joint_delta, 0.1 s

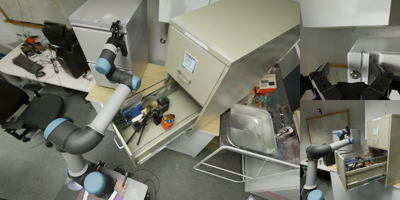R joints -187 -74 67 -183 -77 93, 744 97 672, 98 10 17, 17 2 -99, 85. Camera 20 -354 1150, 53 20 -82, 35 -94 0

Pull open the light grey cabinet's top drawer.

R502508487506498498499
